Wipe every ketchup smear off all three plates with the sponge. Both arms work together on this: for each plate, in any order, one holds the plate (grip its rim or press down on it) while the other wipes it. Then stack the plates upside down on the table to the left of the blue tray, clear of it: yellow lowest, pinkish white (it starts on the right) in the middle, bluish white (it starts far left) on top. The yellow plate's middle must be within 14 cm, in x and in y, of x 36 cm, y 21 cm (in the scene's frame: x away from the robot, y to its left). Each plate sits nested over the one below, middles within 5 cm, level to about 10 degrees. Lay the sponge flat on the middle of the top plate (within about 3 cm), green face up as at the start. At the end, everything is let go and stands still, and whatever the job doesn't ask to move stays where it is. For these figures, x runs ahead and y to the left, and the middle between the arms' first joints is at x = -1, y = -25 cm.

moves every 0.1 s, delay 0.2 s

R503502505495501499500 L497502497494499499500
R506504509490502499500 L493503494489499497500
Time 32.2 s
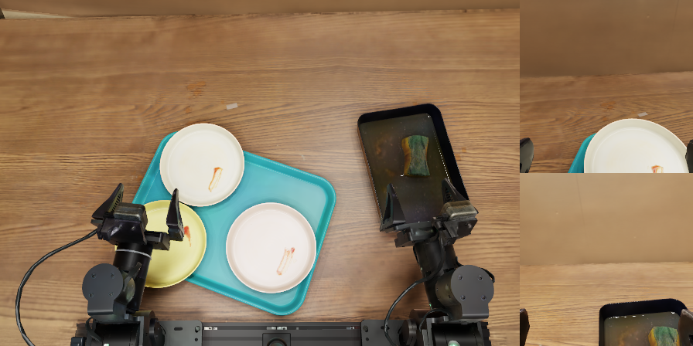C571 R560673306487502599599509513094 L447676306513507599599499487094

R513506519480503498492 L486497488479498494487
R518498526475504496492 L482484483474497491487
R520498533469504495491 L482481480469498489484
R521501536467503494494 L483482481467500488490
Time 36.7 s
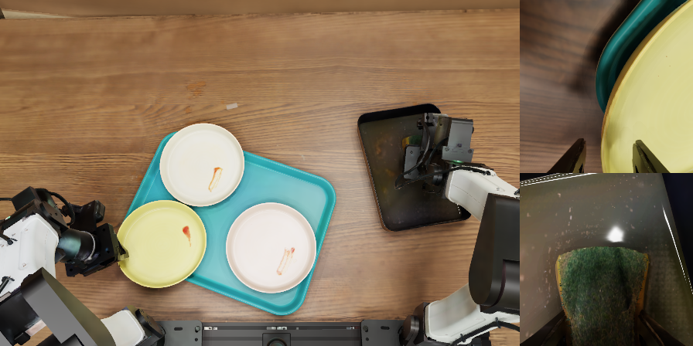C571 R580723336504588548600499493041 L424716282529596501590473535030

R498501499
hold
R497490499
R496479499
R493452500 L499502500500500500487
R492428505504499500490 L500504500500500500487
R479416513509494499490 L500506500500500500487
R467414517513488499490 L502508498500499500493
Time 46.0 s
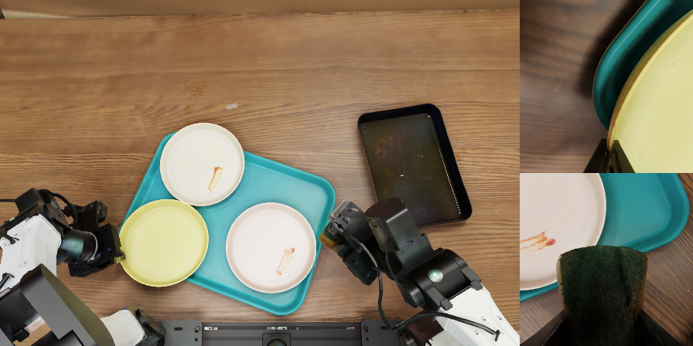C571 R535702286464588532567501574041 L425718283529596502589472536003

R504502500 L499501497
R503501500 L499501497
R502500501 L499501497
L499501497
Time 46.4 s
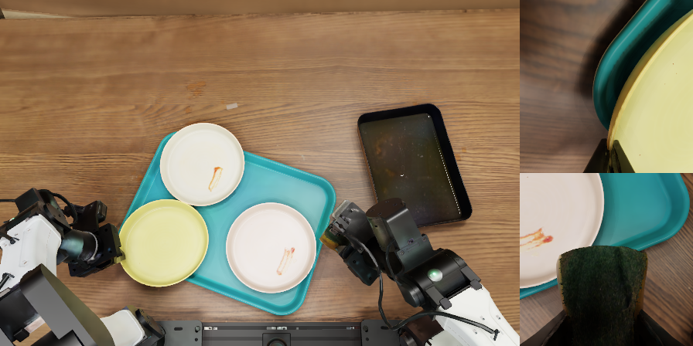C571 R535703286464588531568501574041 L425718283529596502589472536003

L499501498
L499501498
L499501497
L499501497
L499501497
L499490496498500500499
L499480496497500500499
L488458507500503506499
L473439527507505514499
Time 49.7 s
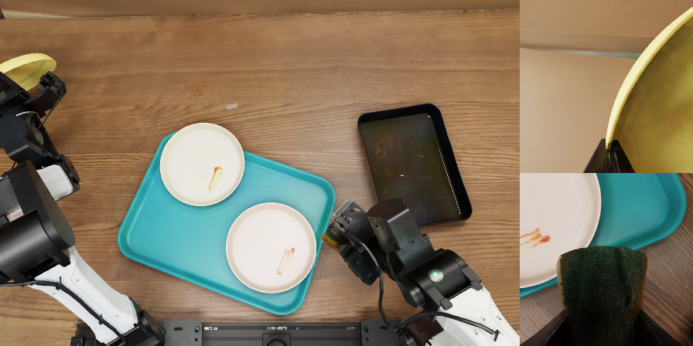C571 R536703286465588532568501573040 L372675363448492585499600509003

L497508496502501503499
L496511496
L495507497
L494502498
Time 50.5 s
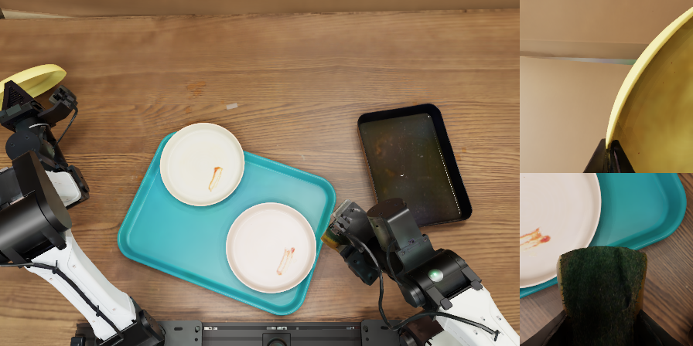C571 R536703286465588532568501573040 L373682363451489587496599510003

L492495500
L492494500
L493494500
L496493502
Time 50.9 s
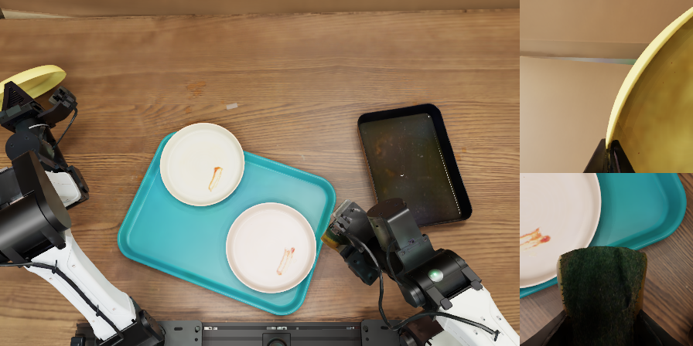C571 R536703286465588532568501573040 L373683362451489586496599510003

L498492503
L498493503
L499494502
L499497501
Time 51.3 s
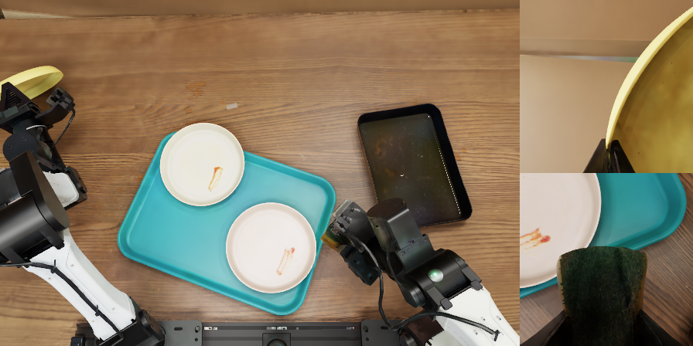C571 R536703286465588532568501573040 L372683362451489586495599510003

hold
hold
L500503500
L500508500
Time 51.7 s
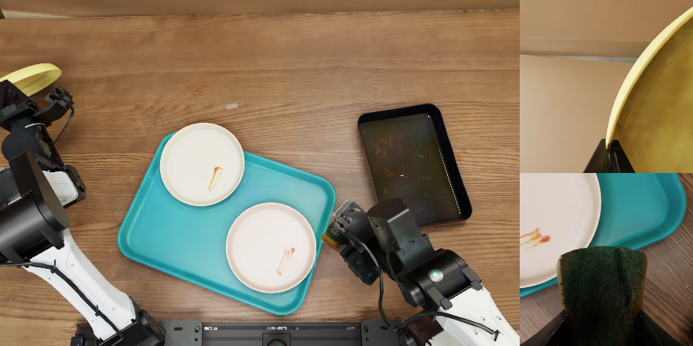C571 R536703286465588532568501573040 L372681363451487586495599511003

L500512500
L500513500
L500509500
L500505500
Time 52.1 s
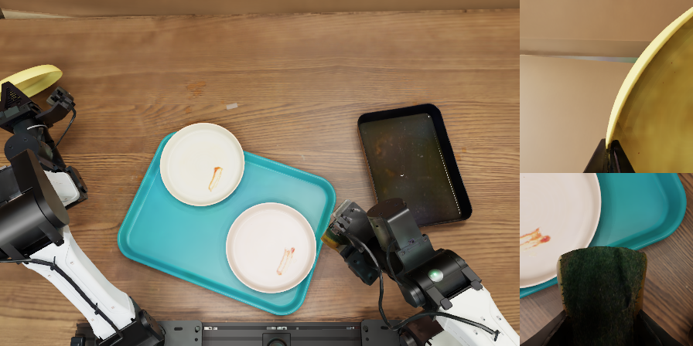C571 R536703286465588532568501573040 L372684363451487586494599512003

L501503499499500500523
L501503498499500500523
L503502495497499499515
L506502491495499498500
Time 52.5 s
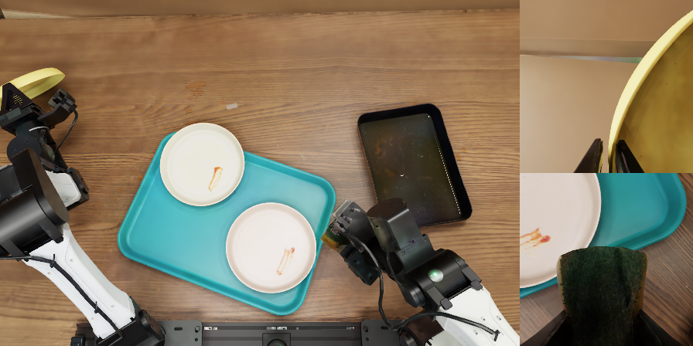C571 R536703286465588532568501573040 L372685362451487586494599512017

L511507483492499496505
L515508475490498495500
L517510472489498494506
L517515472489499494505
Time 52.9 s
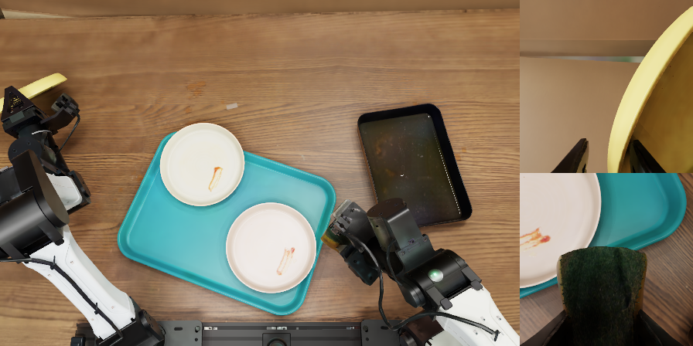C571 R536703286465588532568501573040 L373688360451493587497600506028

L517521474489499493507
L516526476489499493505
L514528478489499493507
L513529479489499493505
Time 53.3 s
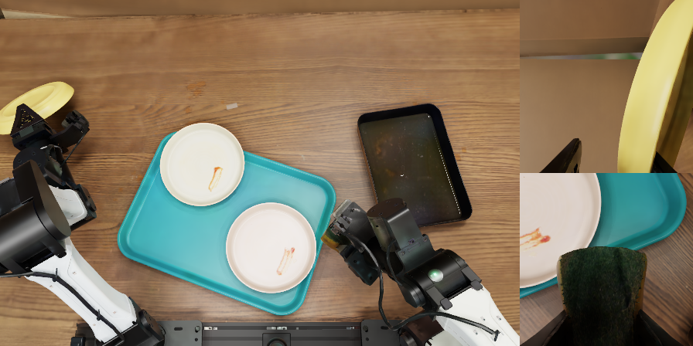C571 R536703286465588532568501573040 L378695353451508587504600493036

L512531482488499493505
L511534483488499493500
L509530486490499494500
L508530487491499494500
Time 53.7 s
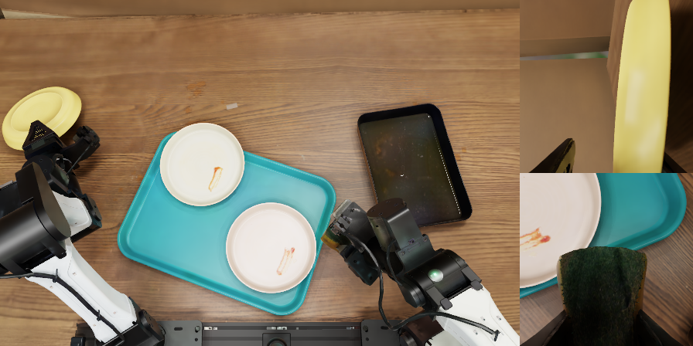C571 R536703286465588532568501573040 L380706348452522585511597481044

L508528488489499493500
L507525488486499492500
L507516488483499489505
L506501490482499489505
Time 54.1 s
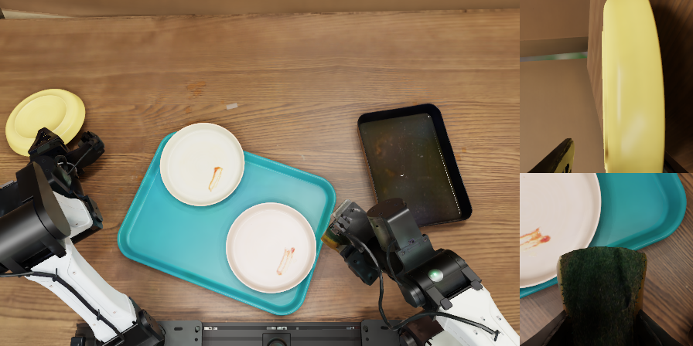C571 R536703286465588532568501573040 L382714346454534582517594471044

L508482488483498490505
L512480481483498489500
L523468476486494488500
L531457475490491488500
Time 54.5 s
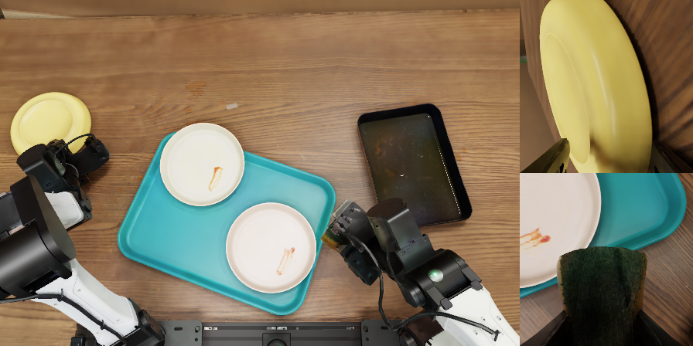C571 R536703286465588532568501573040 L385720340462562568531578446051

L542446475494486486500
L551443476495481484500
L560449472495476481500
L564456470494472479500
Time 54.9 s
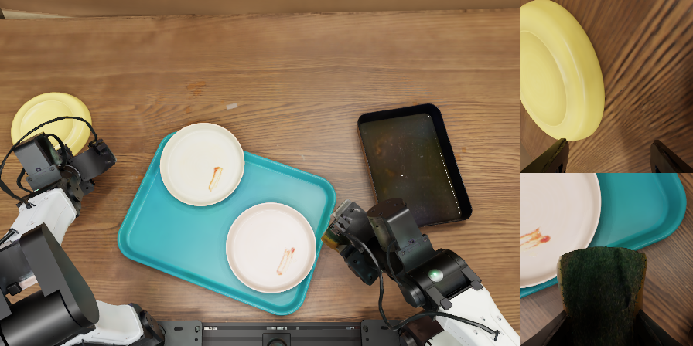C571 R536703286465588532568501573040 L397710328471582549548557433051

L568465466493468477494
L571471465493466475494
L574478464492464474495
L577482463491464473500
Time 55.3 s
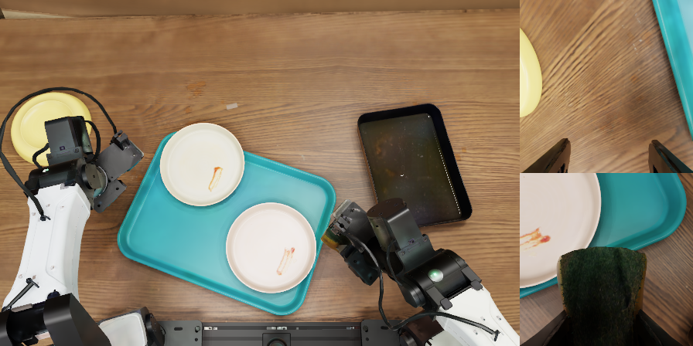C571 R536703286465588532568501573040 L421698315484595527572530438048

L580491460490464471500
L581498456489464470500
L578510451488466470495
L575523442484468470495
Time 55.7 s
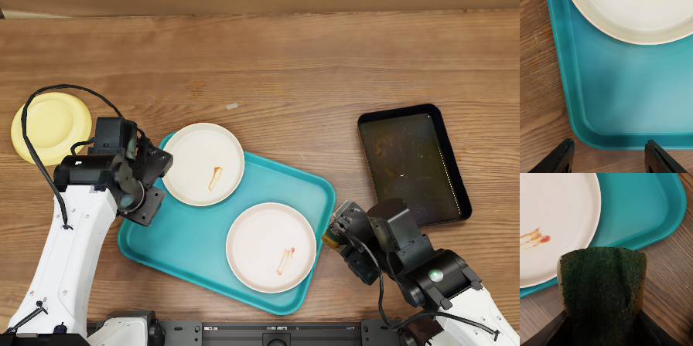C571 R536703286465588532568501573040 L444693303502599511592502461044

L562534450483473475500
L551537463484477479500
L531532477486484487500
L517526482488490493500
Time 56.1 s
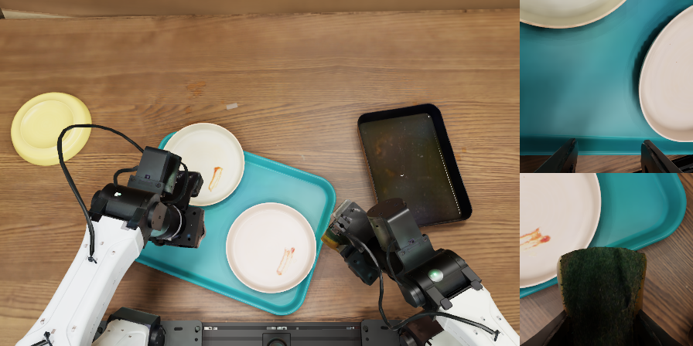C571 R536703286465588532568501573040 L466700291528596506595473486040

L508520486491495497500
L504516485492498499500
L501512484493499500500
L500511484494500501500
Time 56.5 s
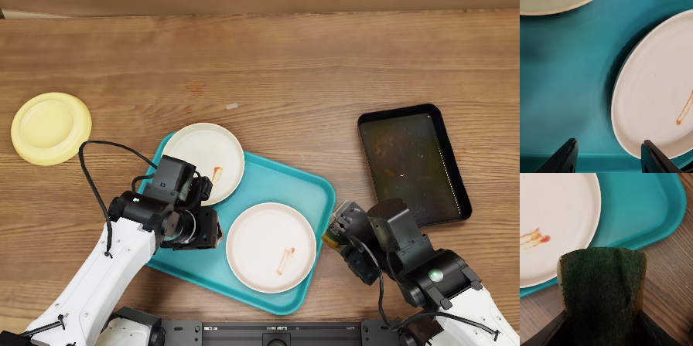C571 R536703286465588532568501573040 L472705291536593504593464499040

L500510484495500501500
L500510484495501501500
L500510484495501501500
L500509484495501501500
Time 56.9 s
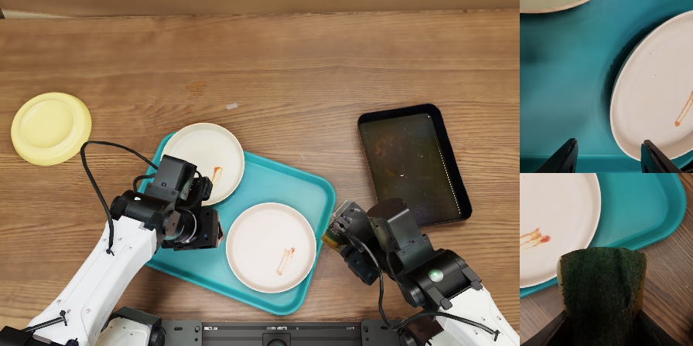C571 R536703286465588532568501573040 L472706291536593504593464500040

L499507488496500501500
L500503493
L500501495
L500500497
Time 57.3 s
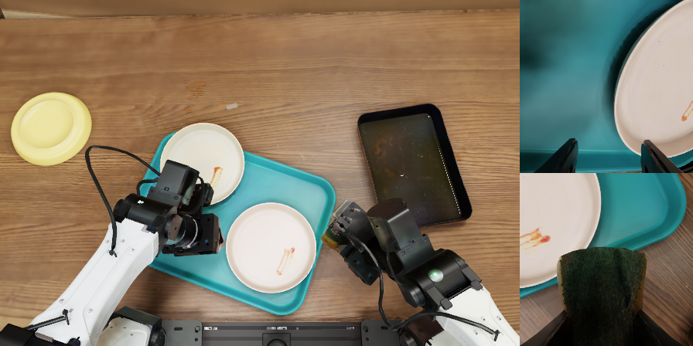C571 R536703286465588532568501573040 L472708288535594500594465501040

L499500498
hold
hold
hold
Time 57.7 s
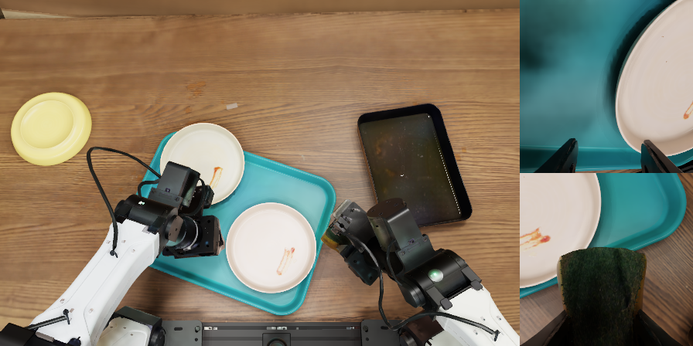C571 R536703286465588532568501573039 L472708287535594499594465501040

hold
L504506501
L508513501501500499500
L513524502501500499494
L515532501500500500494
R486501499501498499490 L511530498498499501493
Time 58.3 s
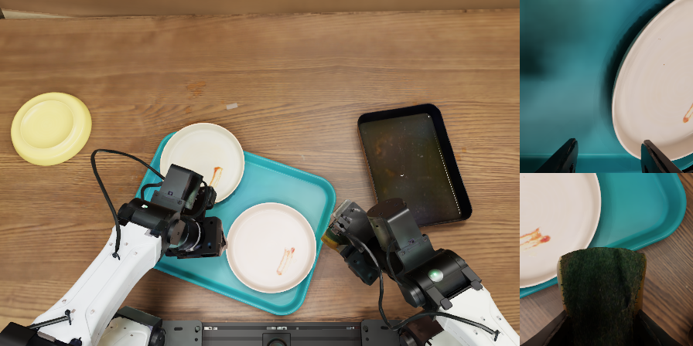C571 R536703286465588532568501573039 L474710287536593502593464499039

R472502498501496499490 L506523497497498502495
R449503496501494499490 L502515499498498502484
R434503496500494498490 L500512501499498502486
R427500499501495499490 L499511501499499502488
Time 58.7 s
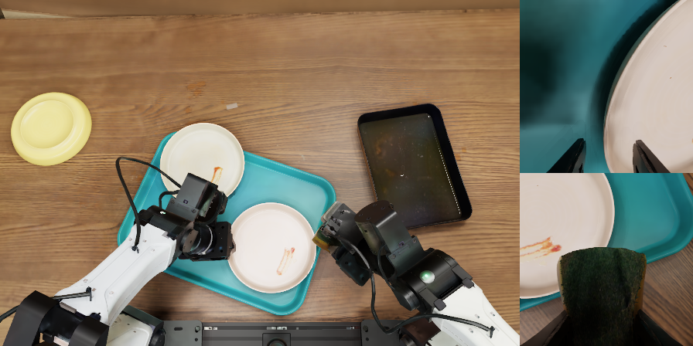C571 R529704285463587531564500577039 L478718287538593501593462499027

R426498503502497500490 L500512501499499502493
R446506505503500501490 L500510501499500502487
R465515505503501501490 L499507501499500502490
R484524505 L499505501
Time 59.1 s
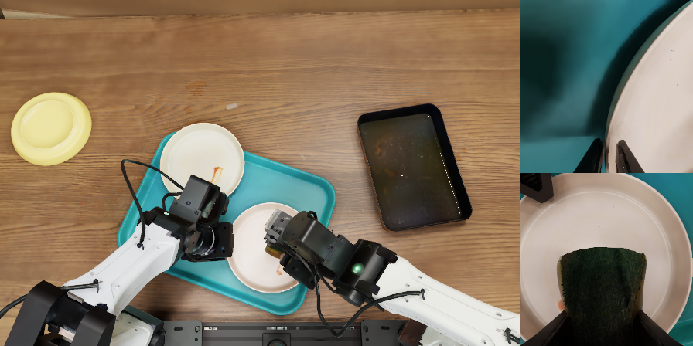C571 R507708283462589525555500584039 L479721287538593501593462500007

R491530503 L499505501
R499534497 L499505501
R503535492499500496490 L499505501
R502525490500500497490 L498504501
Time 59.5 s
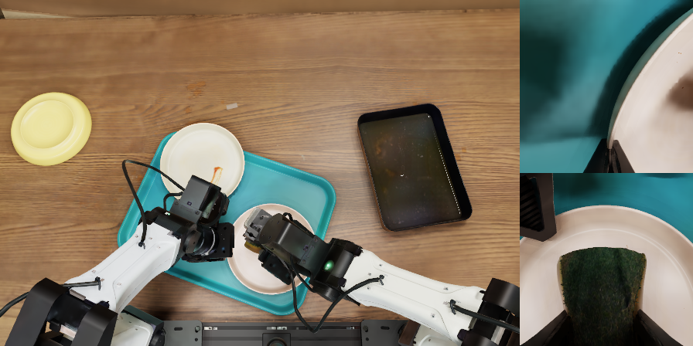C571 R499715286459587528556500583039 L479721287538593501593462500003

R501517491 L498504500
R500510484 L498504500
R499509476 L498504500
R509508480499499497490 L498504500
